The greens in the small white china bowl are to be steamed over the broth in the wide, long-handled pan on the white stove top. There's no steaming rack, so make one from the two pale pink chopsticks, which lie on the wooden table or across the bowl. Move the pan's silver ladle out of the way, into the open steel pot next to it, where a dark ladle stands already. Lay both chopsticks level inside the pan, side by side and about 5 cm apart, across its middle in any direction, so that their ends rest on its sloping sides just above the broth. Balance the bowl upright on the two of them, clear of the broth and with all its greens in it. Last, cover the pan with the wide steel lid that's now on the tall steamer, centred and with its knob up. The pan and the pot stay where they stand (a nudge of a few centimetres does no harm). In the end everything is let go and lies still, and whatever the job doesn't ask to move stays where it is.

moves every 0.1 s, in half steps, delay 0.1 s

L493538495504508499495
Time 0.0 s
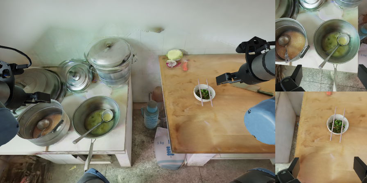C550 R587617355497587550600499508087 L401619335496588548599498511088

L489576490507518498495
L480620484511528500488
L478632484511532500492
L477644481513534498485
L477642481513534498492
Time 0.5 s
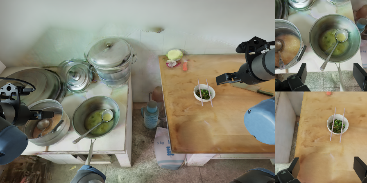C550 R587617355497587550600499508087 L398640332506585553600497493075

L477642481513532498485
L477642481511532498493
L477644481511534498486
L477644481513534498493
L480644484513532498486
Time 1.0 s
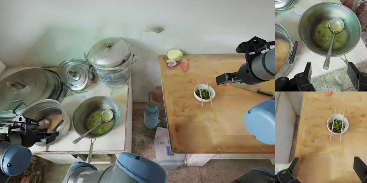C550 R587617355497587550600499508087 L393673328522579557594497467057

L483644488514532496493
L497644503510528497491
L509642518509522499500
L520614528504514499500
L522590529504510499500
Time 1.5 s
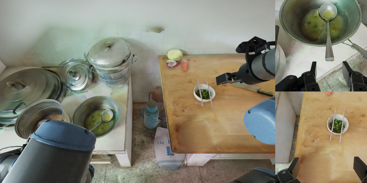C550 R587617355497587550600499508087 L391706328536574557585500447044

L513546517
L508520507
hold
hold
hold
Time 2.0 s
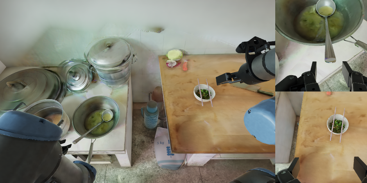C550 R587617355497587550600499508087 L393714331538573557583501444044

hold
L508516507
L518532515501500498500
L527546525
L529548527
L526544528
L522538527
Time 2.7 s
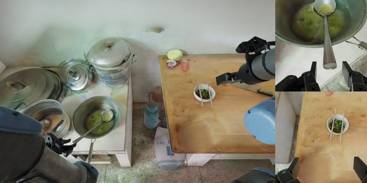C550 R587617355497587550600499508087 L398722335538572557583500444044

L517530525
L516528521
L509516512
L504506506
hold
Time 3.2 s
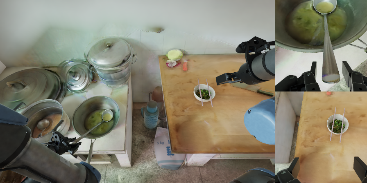C550 R587617355497587550600499508087 L401728340539572557583500444044

hold
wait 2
L498500499500502500460
L499500497500502500460
L499500497500502500460
L498500499500500500474
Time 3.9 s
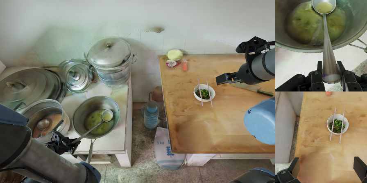C550 R587617355497587550600499508087 L401728340539572557582500443026

L500502500500500500476
L498502499500498500476
L500500500500500500476
hold
hold
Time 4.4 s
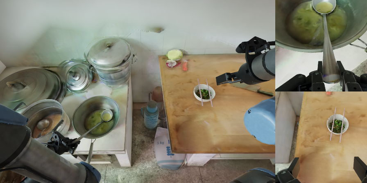C550 R587617355497587550600499508087 L401728340539572557583500444025

hold
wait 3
R504530518500504500492 L504476506494500504490
R509562535500506500492 L509450512486500510490
R516602557500510500480 L514416522477500517490
R517618565500512500487 L515402524472498520490
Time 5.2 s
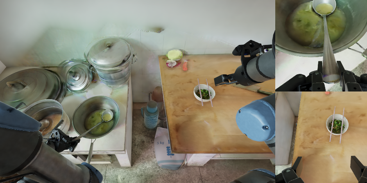C550 R588624359498587550600499506079 L402722341536577553582500443025

R517630572499514502476 L518390528469498521490
R517630572499514502487 L518388528469500521490
R519630572499514502477 L516386527474500519490
R518628574500514500488 L515386524478500515490
R521626579500512500480 L517376525483500513490
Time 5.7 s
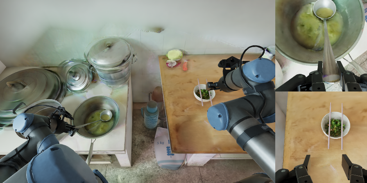C550 R592653375503587550600500495049 L406698347523591534583500444025

R522622582500510500490 L519366526485500512490
R524616589500508500488 L519356526492500506490
R524612595500506500495 L517354525
R525604602 L513350524
R526598607 L513350524
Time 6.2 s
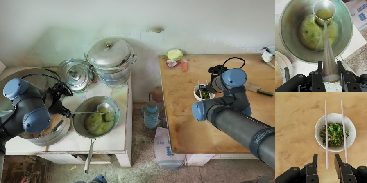C550 R597680396506586550599500488030 L410666353518595525582499443025

R522580593 L489352526501504503490
R519566577 L467358527499508502490
R511534540 L419386526500516500490
R505514517 L389414525500522500490
L360456518500526500490
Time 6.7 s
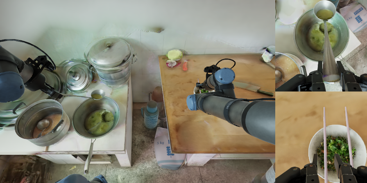C550 R601694413506586550599500488029 L402635358519595524578500438025

L354476516500526500490
L347496512501526498490
L349498512501526498490
L349502512500526500490
L349500512500526500490
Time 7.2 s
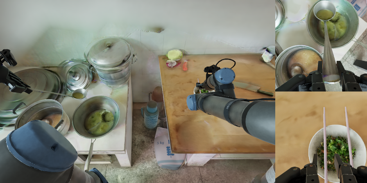C550 R601694412506586550599500488029 L368631362524595520563500423025

L347500512500526500490
L347500512500526500490
L350500511500526500490
L356502511500526500490
L377502507500522500490
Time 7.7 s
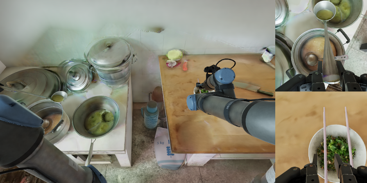C550 R601694412506586550599500488029 L334631365528595514546500411025

L397504508500518500490
L444502503500510500490
L476500502
hold
hold
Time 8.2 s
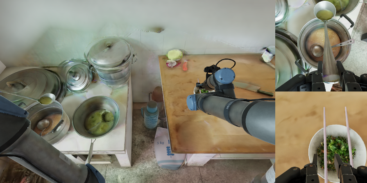C550 R601694412506586550599500488029 L318631366529595511536500407025

hold
R503514522500500500493 L487528493501500498490
R508528543500500500493 L475556487501500496490
R511544548500500500489 L462594482502500494490
R510550538 L456610480503498492490
R506544519 L461626484503498492490
R503534510 L469628487502500494490
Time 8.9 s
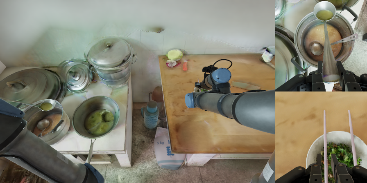C550 R602702420506586550599500488018 L311648363532594513537500407025

R502516501 L485632495
R502510501 L493632495
L501634498
L501632498
L500618500
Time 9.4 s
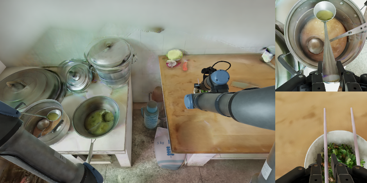C550 R602705420506586550599500488018 L308678362534593513536500407025

L500600500
L492580497
L487568493501500498490
L470564487502500494490
L460566482503498492490
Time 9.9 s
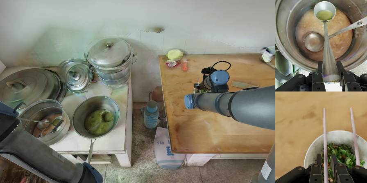C550 R602705421506586550599500488018 L306698362534593513536500407025

L459556483503498492490
L469546487
L483524494
L492512497
hold
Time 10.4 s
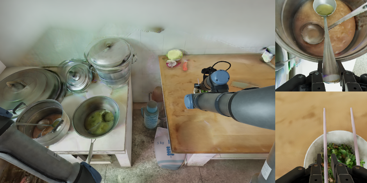C550 R602705421506586550599500488018 L300708359538591515537500407025

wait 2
R500504500
R500510500
R498516499
R499520497
R501514498499500502481
R500508500499500502481
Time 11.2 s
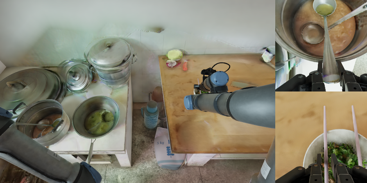C550 R602707421506586550599500488017 L300708359538591515537500407025

R500502500500500500483
R500500500500500500494
R498500499500500500494
R498500499500500500494
hold
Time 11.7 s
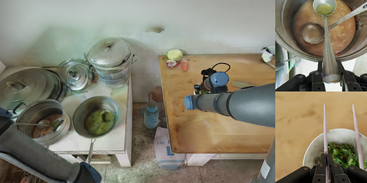C550 R602708421505586550599501488006 L300708359538591515537500407025

hold
hold
hold
R492470497 L498500499500500500524
R486440497 L498498499500500500524
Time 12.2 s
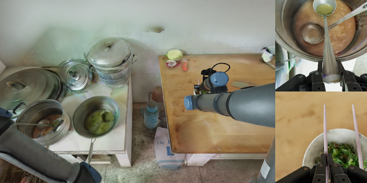C550 R602708421506586550599500488006 L300708359538591515537500407025

R472404494500498500494 L498498499500500500524
R463390496500496500494 L501496498501500498515
R426404487500484500494 L491470495
R398426483502474501494 L481442493
R367462474502462501494 L493416491
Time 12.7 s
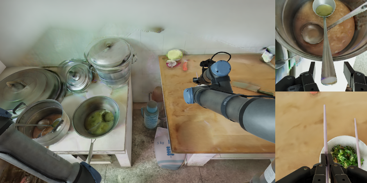C550 R592688419503587550600500494006 L299705358539591515537500407048

R359480472500458500494 L514406490503500499500
R354494470501456498494 L570420495504496495509
R354494470501456498494 L613438500505494491509
R352494469502458501494 L647454503504492489515
R354494470500458500494 L647454505506494489507
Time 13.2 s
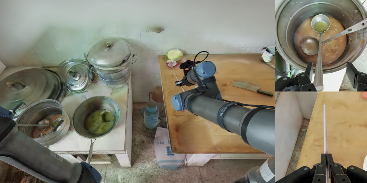C550 R560685412487587548596500527005 L311688357542589518539500408057

R354496468500458500494 L647454505506492489513
R354498468500456500494 L647456505506492489507
R353502467500458500494 L647456505506492489513
R353506467500458500494 L647456505507494487507
R355508466500460500494 L645456505506494489513
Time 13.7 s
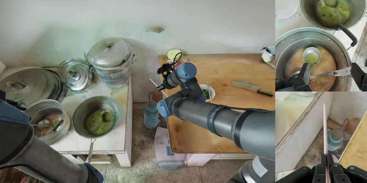C550 R526685404471587541582500557005 L344679358548584525545501411074

R356510464500460500494 L647456503504494489506
R356514464500460500494 L633460502503494491510
R356516464500460500494 L620464502505494491505
R356520462500462500494 L570480501504496495505
R357520460502464501494 L532492501
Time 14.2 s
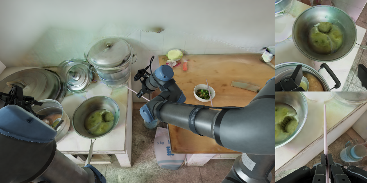C550 R493687396460587529560501580005 L374670358553579530549500413088

R359524461502464501494
R359524461500462500494
R359524461500462500494
R358524458500464500494
R357524460500464500494
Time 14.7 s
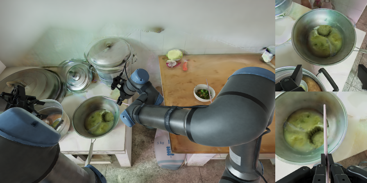C550 R460693386453587517534500594005 L376669358553579531549500413088

R357526460500464500494
R377522465500468500494
R392520468500472500494
R438512482500484500494
R473506493500492500494
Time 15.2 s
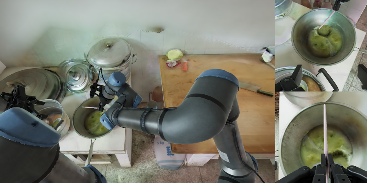C550 R432697378450587504510500600005 L376669358553579531549500413088

hold
hold
hold
hold
R484526503
R471554503
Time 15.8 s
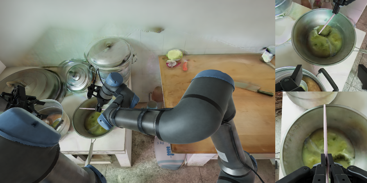C550 R430698378450587503508501600005 L376669358553579531549500413088

R453588500
R445600500
R447610500
R458612500
R475614500
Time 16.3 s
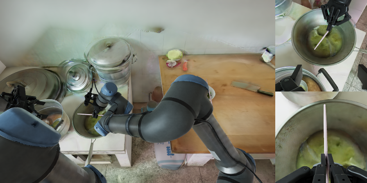C550 R420718378450586503508500600005 L376669358553579531549500413088

R485614499
R496592499
R499570497
R498542499
R498534499
